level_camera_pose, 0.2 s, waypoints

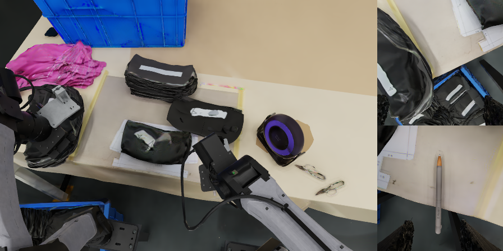R 75 661 167, -5 96 29, 99 1 13, 43. L -323 542 243, 1 95 31, 76 19 -62, 82. Camera 752, 0 90 44, 100 0 0
R519665292495596529599501513043 L419636311501595531576519438082

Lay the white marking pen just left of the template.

R518674294497595532600500510042 L408628315500590544595514471091
